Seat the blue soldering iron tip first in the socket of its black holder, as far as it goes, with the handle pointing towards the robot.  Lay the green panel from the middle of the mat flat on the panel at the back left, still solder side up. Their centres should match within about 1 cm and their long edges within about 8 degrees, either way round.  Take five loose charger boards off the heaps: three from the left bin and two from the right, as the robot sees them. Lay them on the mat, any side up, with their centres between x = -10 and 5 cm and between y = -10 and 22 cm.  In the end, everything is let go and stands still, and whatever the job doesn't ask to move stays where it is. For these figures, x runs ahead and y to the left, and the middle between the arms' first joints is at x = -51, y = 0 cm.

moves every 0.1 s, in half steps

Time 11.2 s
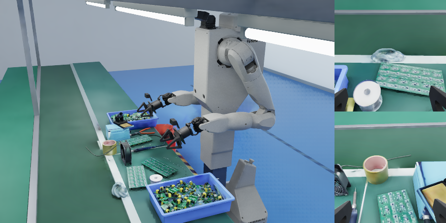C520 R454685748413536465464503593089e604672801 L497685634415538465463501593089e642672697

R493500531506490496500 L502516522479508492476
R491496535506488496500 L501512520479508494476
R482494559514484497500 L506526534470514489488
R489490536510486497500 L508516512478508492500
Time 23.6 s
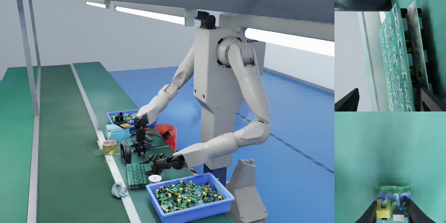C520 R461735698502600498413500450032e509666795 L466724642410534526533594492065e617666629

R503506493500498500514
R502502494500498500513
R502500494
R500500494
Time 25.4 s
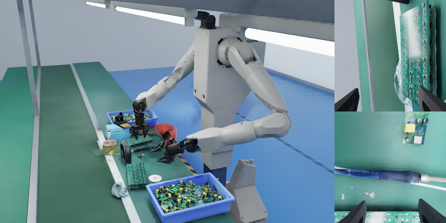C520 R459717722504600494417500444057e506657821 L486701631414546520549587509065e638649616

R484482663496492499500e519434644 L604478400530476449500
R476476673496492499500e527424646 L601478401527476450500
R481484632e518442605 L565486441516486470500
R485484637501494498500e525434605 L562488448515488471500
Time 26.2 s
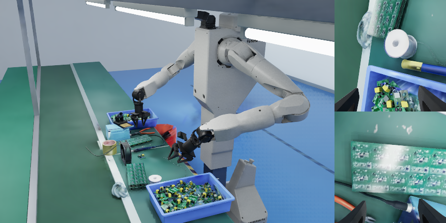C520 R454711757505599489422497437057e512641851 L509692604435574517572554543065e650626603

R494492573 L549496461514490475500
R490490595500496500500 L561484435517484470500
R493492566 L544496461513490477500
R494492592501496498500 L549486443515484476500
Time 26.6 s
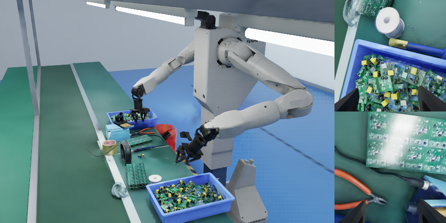C520 R452710773506599488424497435057e515630862 L520688592449584521576532557065e652619600

R494492568 L538498467509492482500
R489488592501496498500 L547484447515486478500
R491492569 L537496465511490481500e500506504
R478490594498496499500 L532488461511490483500e499508504
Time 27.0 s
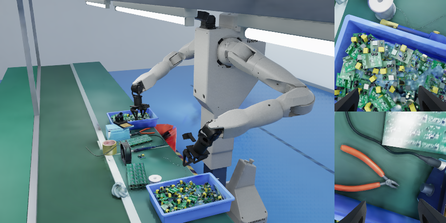C520 R451708785508599487426497433057e517622868 L527686584459588525575517564065e652617600

R467488622498492499500 L536488456511488481500
R453488643499492497500 L535484458513488481500
R439486652503494499500 L528486459507490486500
R430488632498494499500 L522494474506494489500e496502499
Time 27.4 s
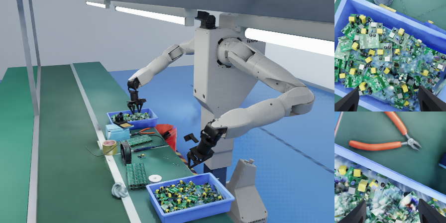C520 R442707812511598485432496427057e518610875 L533682575468590528571503571065e651616598

R427490620496492499500e498498499 L519500484505496491500e497510503
R432492603494492498500e495516492 L509502493
R440498593494494498500 L503502497
R463514571497494497500
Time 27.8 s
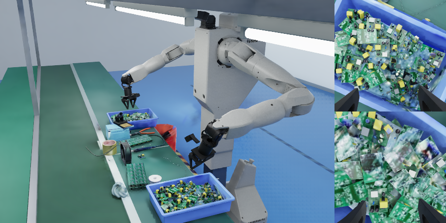C520 R429705833513598482436494423057e517611874 L535682574469590530570500572065e651617599

R465518549496496499500
R473518533498496499500
R478520519498496499500 Le500514506
R486518514 Le499516508
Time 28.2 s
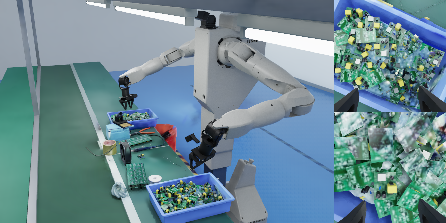C520 R424709839514597481439494421057e515616870 L535682574470591530570500572065e651618599

R489516507496498499500
R494508504
R497502503
hold
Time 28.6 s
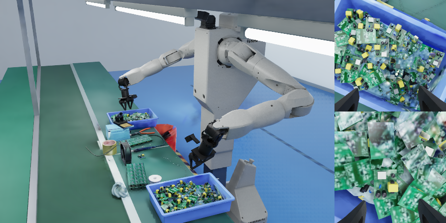C520 R423711840515597480439493421057e514619869 L535682574470591530570500572065e650619599

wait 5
R501516503503502497500 L487524506492500493493
R502536505507502494500 L474546514483502487493
R503544499504502495500 L464552516479504488495
R505542493502502494500 L459534508478504492500
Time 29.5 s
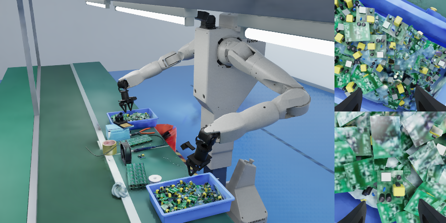C520 R424717842518597484438498421057e513622866 L533694578479595521570500572058e646617596

R502522494 L466512500484502496500
R496516499 L468506499488502498500
R496510499 L475508497490500498500
R497514503 L479520505489502494500
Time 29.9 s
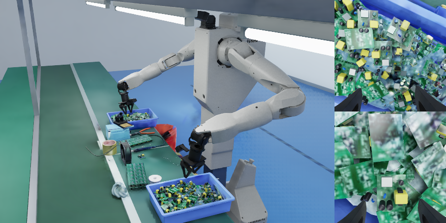C520 R424719842519597485438500421057e513625864 L528698580482597515571502570058e641616593

R499512497e494498498 L477514500489500496500
R500514496e493498497 L471516502489500496500
R496504499 L475506499492500499500
R491502501 L471512502490500498500
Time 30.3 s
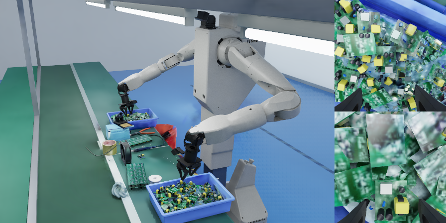C520 R424722841520597484439500421057e512625863 L525702581487599507572505569058e635620592

R496504500499500502460 L477522504489500496500
R499504502500500500460 L474526512491502495500
R499502497500500500460 L474516507493500497500
R499500497500502500468 L477506500494500500500
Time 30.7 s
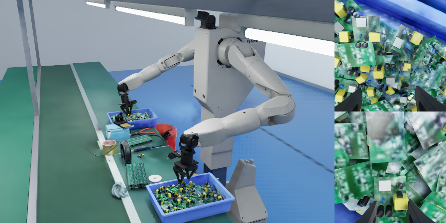C520 R424722842519597485439500421032e512625863 L522708583491600501573506568058e631624593

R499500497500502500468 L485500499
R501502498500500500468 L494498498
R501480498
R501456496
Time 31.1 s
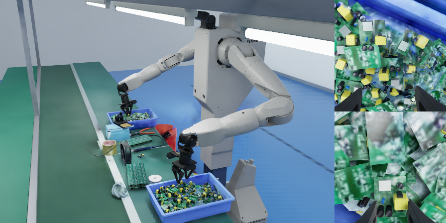C520 R424722841520597485438500421032e512625863 L520707582491600500573507568058e630626594

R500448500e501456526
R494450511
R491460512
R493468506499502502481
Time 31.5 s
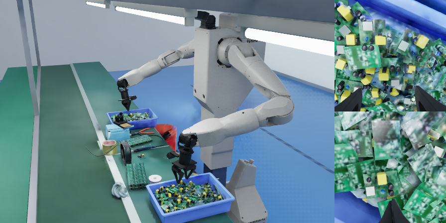C520 R424714841519597484439500421000e512618867 L520707582491600500573507568058e630626594

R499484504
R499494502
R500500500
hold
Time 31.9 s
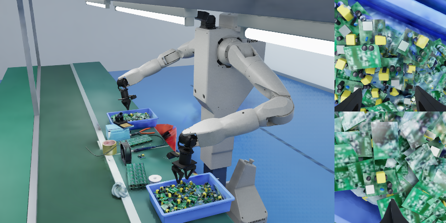C520 R424712841519597484438499421000e512617868 L520707582491600500573507568058e629626594

hold
hold
R502498501500522500540 L500520500500498494500
R504498500501546503540 L501538498502496490500
R509498505504560501540 L494542500501496492500
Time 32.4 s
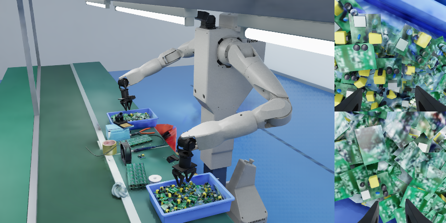C520 R423712839515597480426498432029e513616869 L522711582495600500572503569058e628628594

R512498513504564501529 L489532500502498494500
R511498511504566501516 L490524498
R513498511504566501506 L491522497
R513498511504566501500 L496520500
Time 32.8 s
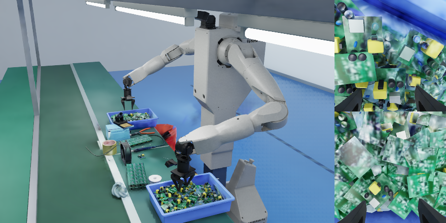C520 R424711840503597477403497475056e517610874 L521717582498600501571500570058e625632596

R515498510504566501500 L497520501
R515498510504566500500 L497512503501500498460
R515500510504564500500 L496504500500500500460
R514500507504554501500 L494498500499500502460
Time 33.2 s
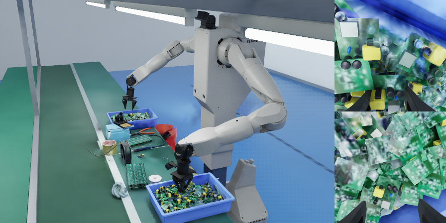C520 R426711840489598481404495528056e521602878 L521720582499600501572500570035e624634597

R515500506502544501500 L497498501500500500465
R511500506503534499500 L498498499500500500465
R506500507503526499500e507496505 L498498499499500502465
R505500504502520501500 L498478499
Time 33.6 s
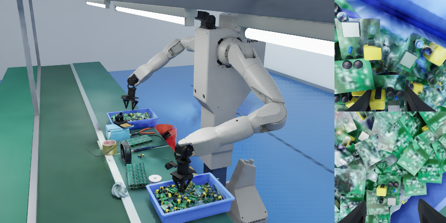C520 R426709841484598485413493550056e522600879 L520720582499600501571500570035e624633597

R509506503500516500500 L500458500
R516512502501506496500 L501454498
R507504503 L501458496
L504472500
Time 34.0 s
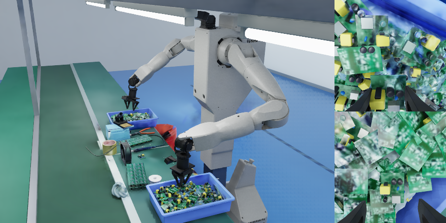C520 R428711841485598486416494554056e523599880 L520711581498600500571501570035e625630595

L506480502
L505490504
L504498501e503506503
L504500501e502508505
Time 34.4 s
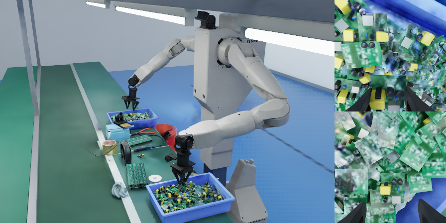C520 R428711841485598486416494554056e523599880 L520709581498600500571501570035e625628594

L503504503
L504506506
L503504503
hold
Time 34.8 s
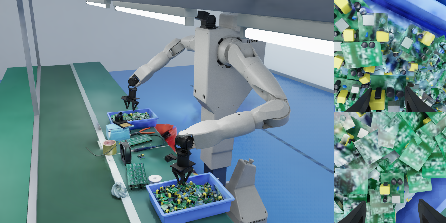C520 R428711841485598486416494554056e523600880 L520709581498600500571501570035e625629594

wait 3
R497518497498502499500 L487498534501510498490
R494536493497502497500 L477494568501518498490
R495544490 L454490611503528499490
R502546488497504497500 L440484627500534500490
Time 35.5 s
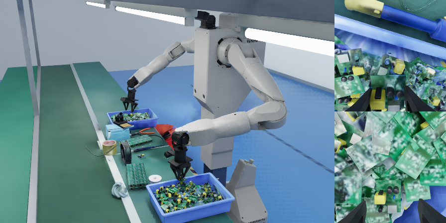C520 R426715840485598485416495554056e523606878 L517710596503600501581497559035e621633596

R504538495 L431492632499536502490
R504534501 L431500634501536503490
R502526501 L433516633501534503490
R502522501 L436526632502532501490
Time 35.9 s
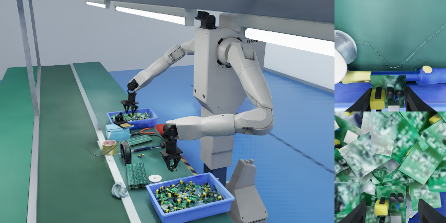C520 R426720841485598486417495555056e523611876 L507714623504600500593496537035e609642601

R504516500498500499460 L437534628502530501490
R505510498498500499460 L438538626504530501490
R504506500499500497460 L448548598501520503490
R503506499501500498468 L461554577502512501490
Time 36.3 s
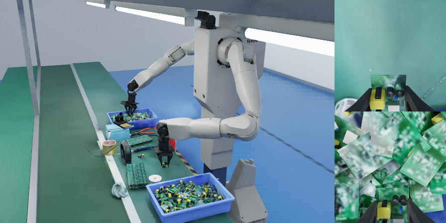C520 R426721841486598485416496555032e523612876 L498723646505600500598495520035e597653610

R504506500500500500468 L474552548
R505506498500500500468 L481548529
R503484499 L486536514
R503462499 L489530511e488506508
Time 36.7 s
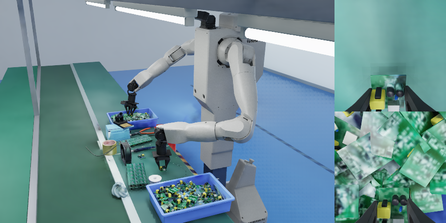C520 R427720840486598485417497555032e523611876 L495732652505600500598495518035e593658616

R502454501 L496524505e492502504
R494452511 L497520501
R497466509 L491506497501498503514
R500474504 L494502498501500503511
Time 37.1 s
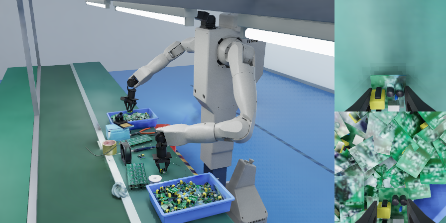C520 R426713841485598485416496555032e523604879 L495736652505600500598495518040e592658617

R503488503 L496498499499500502510
R504496501
hold
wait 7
R516496470498490499490 L500468500
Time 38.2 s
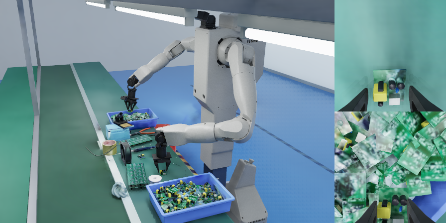C520 R427712841486598485416496555032e522602879 L495736652504600500598496518045e592658617

R531492439496482499490 L500434500
R552488402494472500490 L506406468497516501513
R565488383494466500490 L506394432493530506513
R572490375494462498490 L519416385487546506507
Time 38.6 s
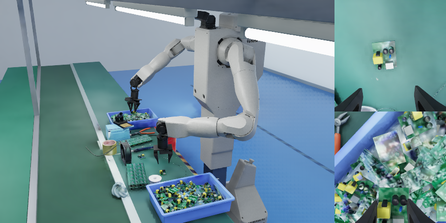C520 R437709821489597480407498537032e522600879 L497719646502600498600498503057e595650608

R569490372494464498490 L531442364483556504500
R562492367492466499490 L540460357482560504500e556398418
R559496360491468501490 L545464363484558503500e561398427
R536500409494480500490 L532472403489542502500e546426451
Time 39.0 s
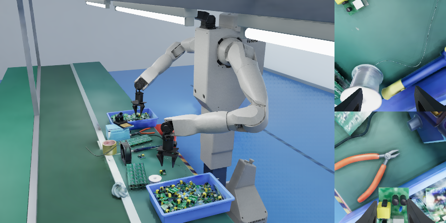C520 R449708798495597475401499515032e522607877 L503712623498599489595499468057e604634595

R532504407494482500490 L526468390488542504500e548424456
R534508393496476500490 L526470373486546503500
R536508358491472501490e494606449 L532474356486546503500
R547512334488472498490e488614436 L531476347486542503500
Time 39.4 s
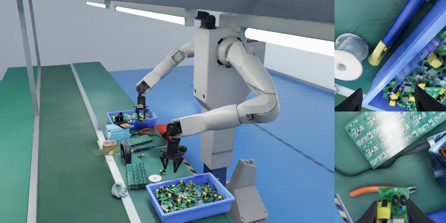C520 R456709778499596472400499499032e521620871 L506707601488598485579501439057e613620587

R540518342492474499490 L531484347487536501500
R540516340492472499490 L527488354487532500500
R528508340491472501490 L522490372489528500500
R526506343491474501490 L519492385491524501500
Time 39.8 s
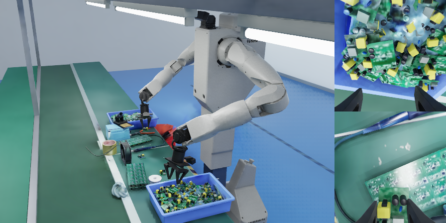C520 R465714750506595470402500480032e517638857 L510705575481596481563497422057e619609584

R529508347491474501490 L516504410494520500500
R530512351491474501490 L513512430494518498500
R534512351492474499490 L509520454496516499500
R532508350491474501490e474566386 L507522469496514500500
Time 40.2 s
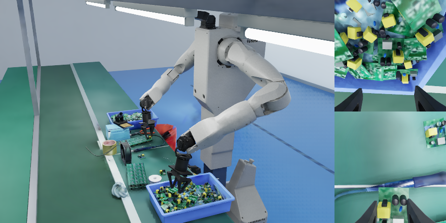C520 R472718724512594468407500464032e510650838 L512707561479596480553494415057e620606583

R532510352493474502490e478560383 L503520480497510501500
R534514352494474500490 L502518488498508499500
R535534378494480498490 L502512494
R522542401494488500490 L503506499
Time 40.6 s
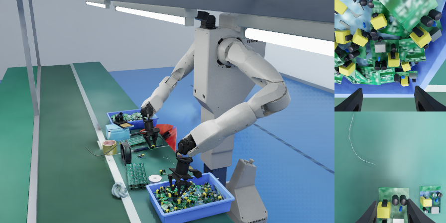C520 R478722700517593467413498451032e507659819 L512709560477595480548493413057e620607583

R512548438497494501490
R508550467
R506540479
R504532482
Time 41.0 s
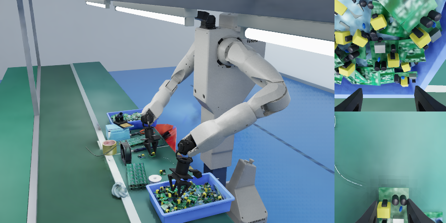C520 R479730695517593467413498450032e508662812 L512709560477595480548493413057e620607583

R505524487
R507522492
R506514496500498500514
R504508495500500500514
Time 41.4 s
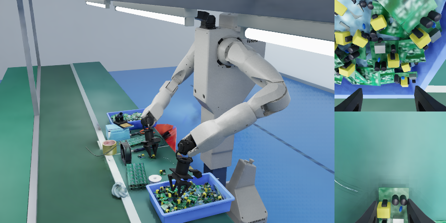C520 R479734694517593467413498450037e509663811 L512710560477595480548493413057e620607583

R505502493500498500513
R504502495
R504502495
R503502497
